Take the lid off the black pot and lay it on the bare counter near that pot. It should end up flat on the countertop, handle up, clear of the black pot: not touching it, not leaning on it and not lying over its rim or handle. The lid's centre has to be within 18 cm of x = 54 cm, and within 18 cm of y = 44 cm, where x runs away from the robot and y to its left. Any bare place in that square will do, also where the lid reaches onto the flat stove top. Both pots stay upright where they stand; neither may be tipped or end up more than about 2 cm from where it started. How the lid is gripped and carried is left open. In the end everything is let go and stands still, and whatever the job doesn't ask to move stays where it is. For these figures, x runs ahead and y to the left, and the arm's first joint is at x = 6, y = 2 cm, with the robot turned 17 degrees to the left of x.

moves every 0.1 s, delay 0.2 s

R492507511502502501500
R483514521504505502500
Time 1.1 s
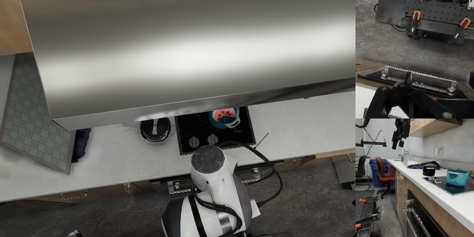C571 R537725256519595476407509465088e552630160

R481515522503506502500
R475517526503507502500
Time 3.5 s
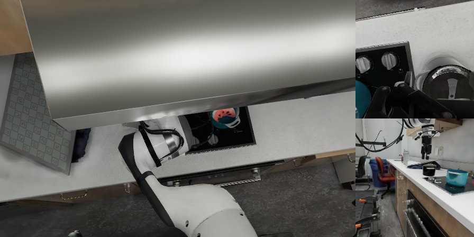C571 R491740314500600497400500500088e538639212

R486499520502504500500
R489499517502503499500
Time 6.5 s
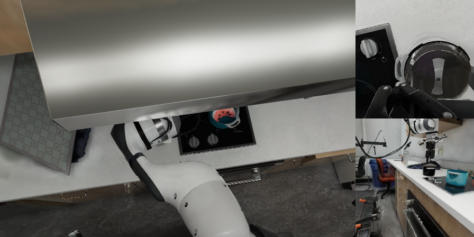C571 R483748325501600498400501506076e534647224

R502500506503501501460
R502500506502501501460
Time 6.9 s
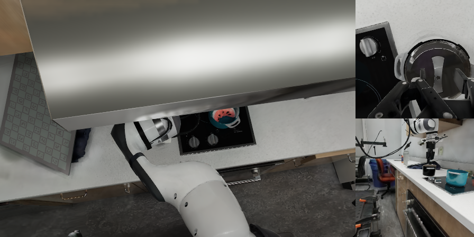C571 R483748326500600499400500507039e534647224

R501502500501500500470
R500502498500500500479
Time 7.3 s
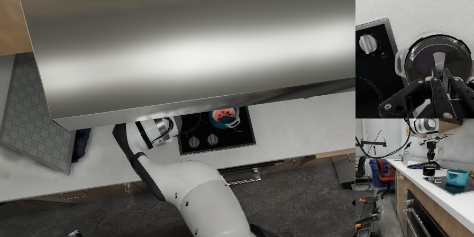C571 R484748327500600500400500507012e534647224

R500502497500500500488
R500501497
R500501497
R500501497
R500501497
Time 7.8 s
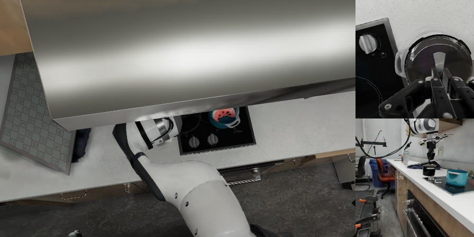C571 R484748327500600500400500507012e534647224

R500494497
R500487497
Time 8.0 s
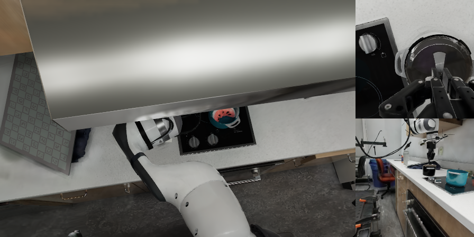C571 R484748327499600501400499507012e534647223

R500479497
R501470498
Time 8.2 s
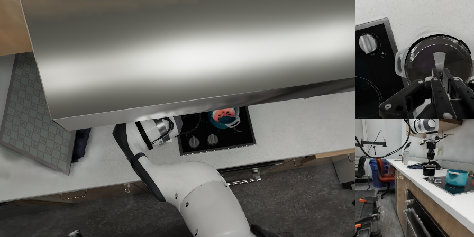C571 R484748327499600501400499507012e534647223

R501471498
R502475498
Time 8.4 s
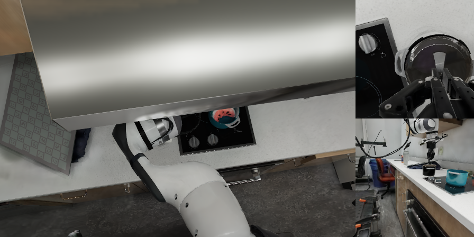C571 R484746327499600501400499507012e534646223

R501481499
R500486500
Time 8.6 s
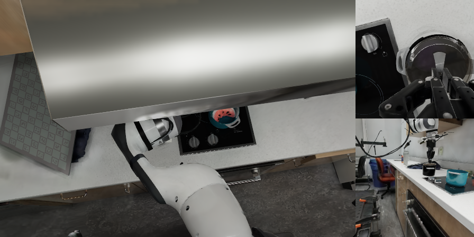C571 R484743326500600502400500507012e534645222

R500488500
R500488500
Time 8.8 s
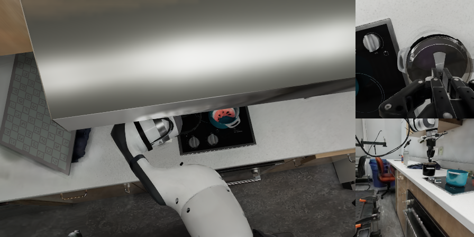C571 R484743326500600502400500507012e534645221

R499489501
R499491501
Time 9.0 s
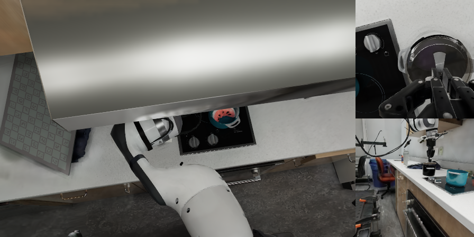C571 R484742326500600501400500507012e534645221

R499495501
R498499500
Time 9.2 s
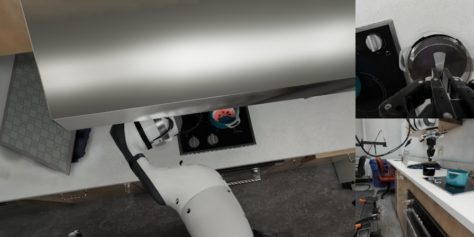C571 R484741326500600501400500507012e534645221

hold
R499502500
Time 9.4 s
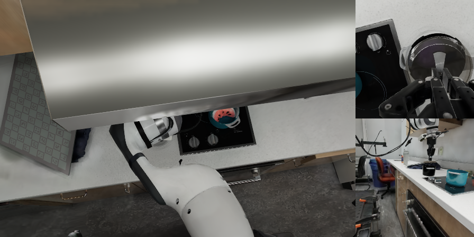C571 R484739327500600500400500507012e534645221

hold
hold
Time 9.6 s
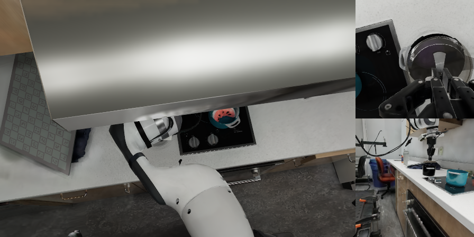C571 R484739326500600500400500507012e534645221

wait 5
R489502490
R477501481
R478501482
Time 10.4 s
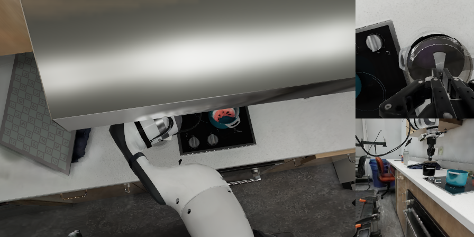C571 R484740326500600500400500507012e534645221

R473499476
R472498472
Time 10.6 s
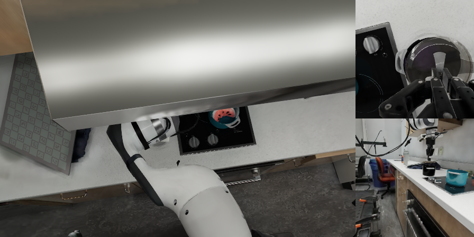C571 R480740324500600499400500505012e533645221

R471497470
R468498467
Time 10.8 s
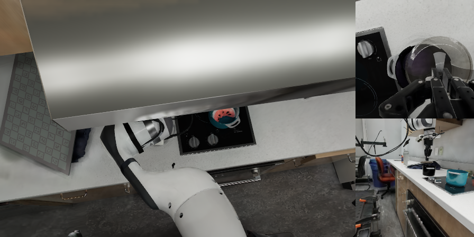C571 R476741322500600499400500505012e532645220

R467498466
R469499467502502501490
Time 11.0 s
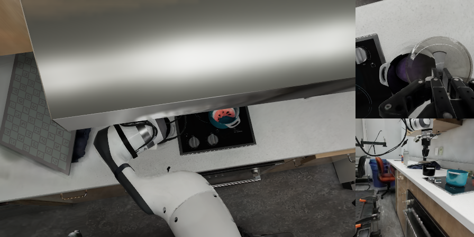C571 R470741316500600498400500505012e531644219

R470507469502502501490
R472514471503502501490
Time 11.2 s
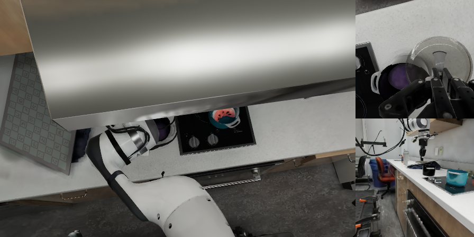C571 R465742312500600498400500505012e529644217

R475518474503503500490
R482528481503503500490
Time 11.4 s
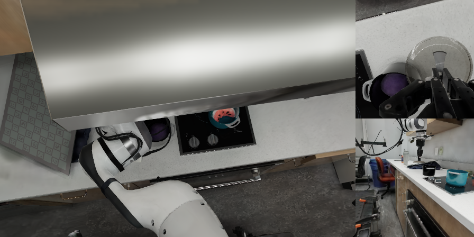C571 R460743307500600497400500505012e528644216

R489534488503502500490
R494537494503502500490
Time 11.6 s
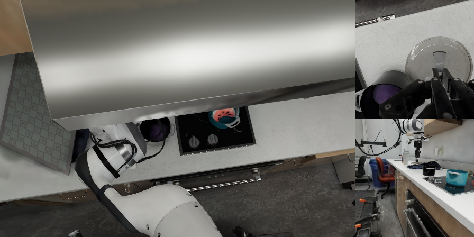C571 R457746304500600497400500505012e527644216

R497530499503502500490
R498526502503502500490
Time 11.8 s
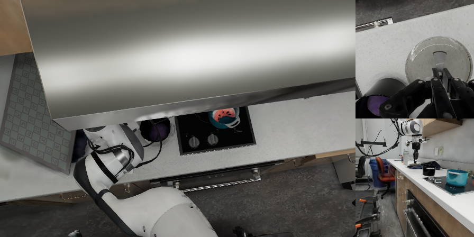C571 R455750302500600497400500505012e526644216

R498522503504501500490
R499519503504501499490
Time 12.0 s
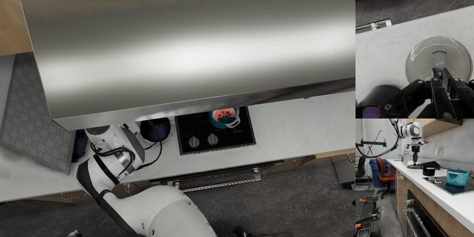C571 R455756301499600496400499506012e526645217

R499517503504501499490
R499515503504501499490
